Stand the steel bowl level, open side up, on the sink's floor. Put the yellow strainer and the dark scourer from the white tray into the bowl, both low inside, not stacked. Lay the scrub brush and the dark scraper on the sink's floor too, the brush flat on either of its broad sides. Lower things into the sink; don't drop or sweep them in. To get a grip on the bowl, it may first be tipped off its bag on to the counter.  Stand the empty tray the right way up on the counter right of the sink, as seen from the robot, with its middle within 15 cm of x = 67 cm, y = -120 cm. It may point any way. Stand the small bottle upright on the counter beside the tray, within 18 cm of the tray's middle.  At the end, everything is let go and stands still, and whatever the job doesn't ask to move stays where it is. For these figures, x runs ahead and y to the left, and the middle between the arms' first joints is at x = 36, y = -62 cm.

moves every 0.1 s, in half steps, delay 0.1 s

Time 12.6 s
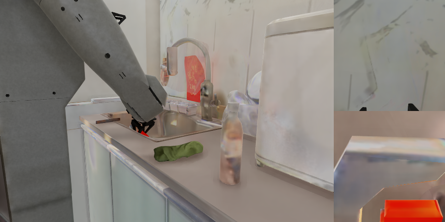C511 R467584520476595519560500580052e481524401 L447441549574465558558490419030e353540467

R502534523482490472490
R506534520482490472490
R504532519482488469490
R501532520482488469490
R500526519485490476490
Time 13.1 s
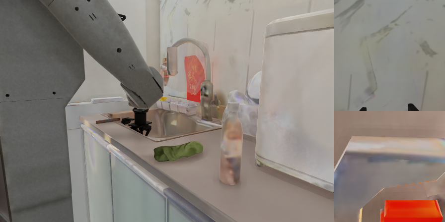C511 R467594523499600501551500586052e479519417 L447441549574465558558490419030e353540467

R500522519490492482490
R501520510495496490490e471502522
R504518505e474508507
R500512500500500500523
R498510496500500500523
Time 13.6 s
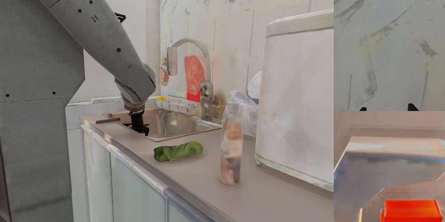C511 R467598527511599495547500588054e473517425 L447441549574465558558490419030e353540467

R501506498500500500518
R502504497
R502504497
R502504497
hold
R500472500502498501500
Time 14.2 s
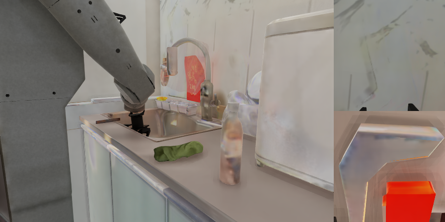C511 R467599526510599494547500588074e474517425 L447441549574465558558490419030e353540467

R501440498504496505500
R504418498505494508500
R517412499504494505500
R517410496504490505500
R506408494506484506500
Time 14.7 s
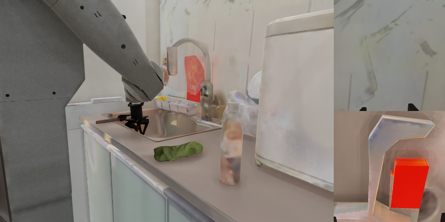C511 R465585525506600496542501591074e481515422 L447441549574465558558490419030e353540467

R499410490505478508491
R499414487503476507491
R499422487501474506488
R496428488502472504494e557454497
R493436486502472504490e558450499
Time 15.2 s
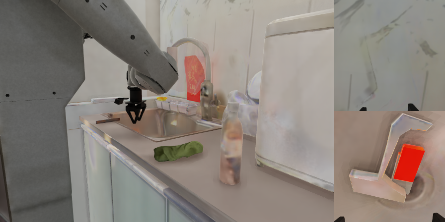C511 R463565522499600499523502597060e491509418 L447441549574465558558490419030e353540467

R500436488503472502493
R497440486503472502491
R489446481501472503495e543454499
R481448478501470503492e547446502
R485446479502468501495
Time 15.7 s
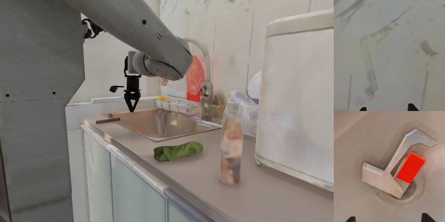C511 R458552517494600498498502600046e502499418 L447441549574465558558490419030e353540467

R481446478503468502494
R469458468501466503500e536452500
R460466459501464503500e537448502
R461470458500462500500
R464470464503466499500
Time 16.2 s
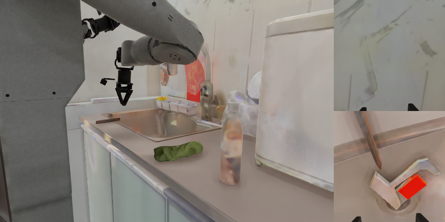C511 R450542509492600496468501595039e509489418 L447441549574465558558490419030e353540467

R462482466502472501500
R469488468500478500500e516470505
R485498479498488499500e516466508
R493492488501490498500
R491484496504490498500
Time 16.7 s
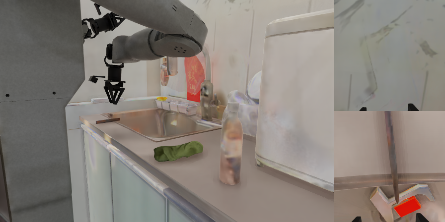C511 R442540501493600494450501586039e512484419 L447441549574465558558490419030e353540467

R483490489503488499500
R485492490502490501500
R489496491500492500500e506484506
R490496489500492500500e506482506
R489494491500492500500
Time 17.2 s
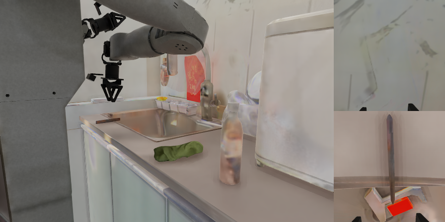C511 R440538499493600495444500583039e513483419 L447441549574465558558490419030e353540467

R488494492500492500500
R492496495
R497496498
hold
hold
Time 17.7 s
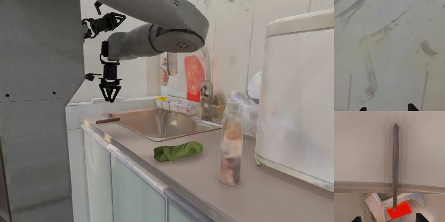C511 R438538498493600494441500580039e513482419 L447441549574465558558490419030e353540467

hold
R494514498
R488532497
R482554495500502500492
R477572492500504500492
R481558492
R483552494e472554484
R485560497e467564481
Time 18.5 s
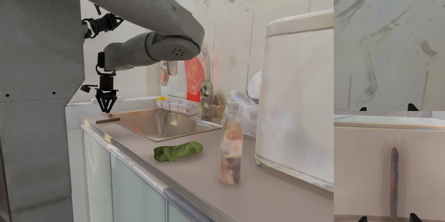C511 R434550496494600495440501580030e510487419 L447441549574465558558490419030e353540467

R487558498
R492554490
R497530498
R502518504e482534484
R503510507502502501469e484530485
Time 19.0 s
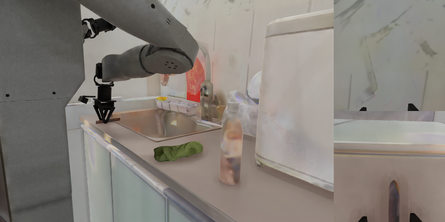C511 R432560495494600495441501581030e506496416 L447441549574465558558490419030e353540467

R496510495499502502469
R496512488497500501483
R502506497498502499494
R502506497498502499494
R504506498498500499494
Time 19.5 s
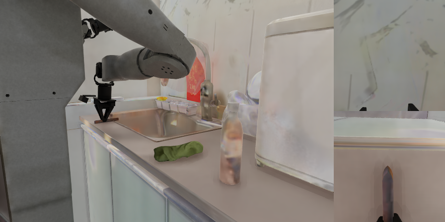C511 R431560497492600496441498581006e504499415 L447441549574465558558490419030e353540467

R506490499
R507474500
R522460495
R533452493e523486479
R548448488e531480470
R553452484
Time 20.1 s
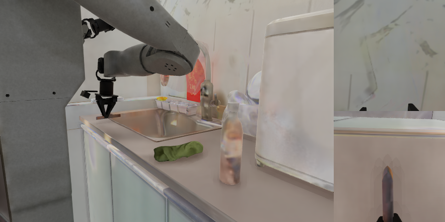C511 R437552495493600495441500581006e507496413 L447441549574465558558490419030e353540467

R536468488
R517486496
R502496501
R494496501
R494494501
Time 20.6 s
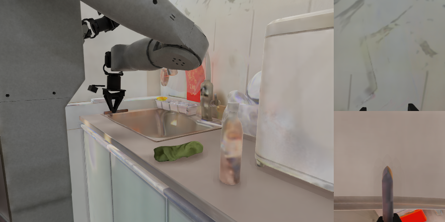C511 R443549493494600495442501582006e511493409 L447441549574465558558490419030e353540467

R496494502
R496498502
R497500501
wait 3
R513500502500508500494
R527502503500516500494
R549504506500530500494
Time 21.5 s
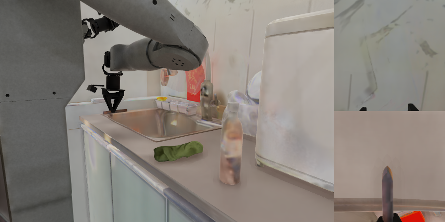C511 R442549493493600495443500582006e511494409 L447441549574465558558490419030e353540467

R568506506500538500494
R579510506498542499494e524486463
R578512505498542499494e523484468
R577508507501542498494
R573512505501542498494
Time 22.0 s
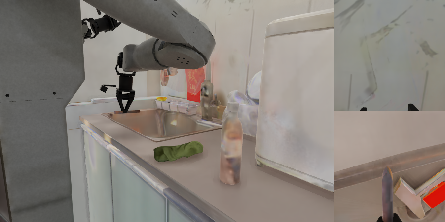C511 R456550495492600497470500595006e514493403 L447441549574465558558490419030e353540467

R573520497500542500494
R569530490499540502494
R564542479499540502494e507506452
R561552473499540502494e505510448
R545534479498526499494
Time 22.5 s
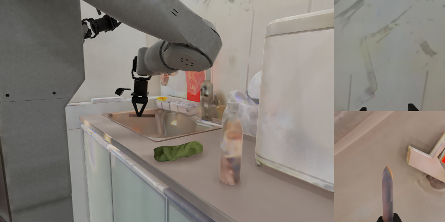C511 R471554495491600502504498600006e516494393 L447441549574465558558490419030e353540467

R535544472497522501494
R534550470499524502494
R534560462501528503494
R536566456499528502494
R539570454497528501494
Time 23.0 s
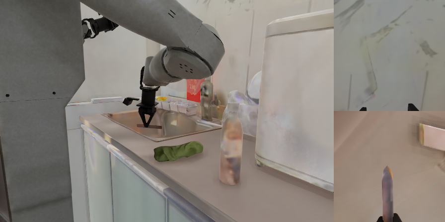C511 R480567487490599504526499597006e514499383 L447441549574465558558490419030e353540467

R534568458497528501494
R530566465499528502494
R527570465497528501494
R523568468496524499494
R517570473497524498494
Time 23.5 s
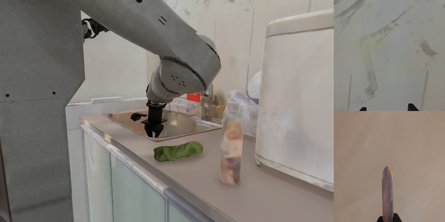C511 R486582481490599505545500589006e510505374 L447441549574465558558490419030e353540467

R514572478498524496494e458542480
R510566480498522496494e459540486
R501568479495518497494
R499566483494516498494
R503546495498510499494
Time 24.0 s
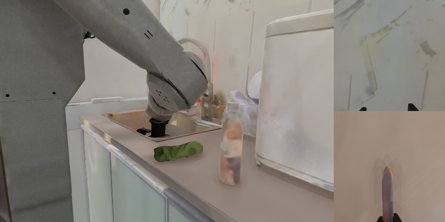C511 R490599475494600504561500579006e502513369 L447441549574465558558490419030e353540467

R499530497e477522499
R503512499500502500519e485514497
R502506501501502498519
R498504499498502499516
hold
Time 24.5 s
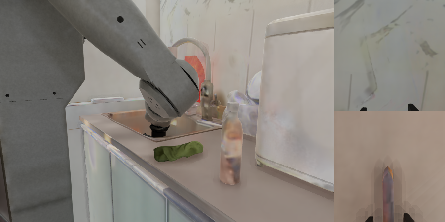C511 R491602476495600505563499578022e499516369 L447441549574465558558490419030e353540467

hold
hold
R504500498
R507470497502502504500 L503514499499498504500
R512442496507504507500 L506526499500498507500
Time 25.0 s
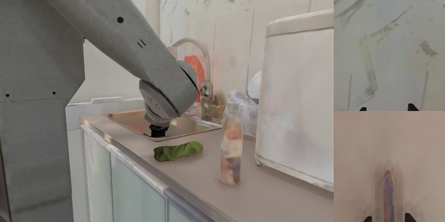C511 R490602476494600505563500578023e499516369 L447441549574465558558490419030e353540467

R511424498509504508500 L507532500499496509500
R529422495508508505500 L511548498500494512500
R523424494507506507500 L513560499500492514500
R513424494507506507500e506490468 L513570499500492519500
R514424493507506507500e504492469 L512570500500492519500
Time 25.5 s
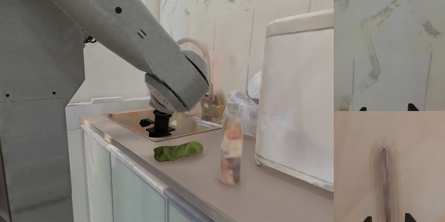C511 R492585476487599511566500575023e503512363 L449450549574472561562496422030e348539463

R516426494508506505500 L513568499501492517500
R515434488507504507500 L513568499499492516500
R518436483506504506506 L513568499499492516500
R525432483507506504506 L511568498501492517500
R531432485508506503500e505488467 L511566498501492517500
